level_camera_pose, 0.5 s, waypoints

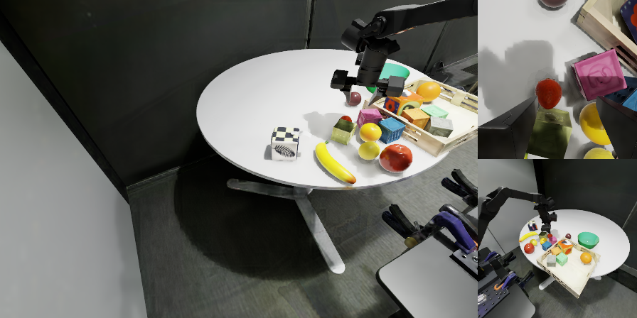R 340 421 644, 8 97 22, 90 2 -43, 55. Camera 527, -7 70 71, 99 10 0
R585605411508597522590502457055

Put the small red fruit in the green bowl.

R578613410510597521589501454058
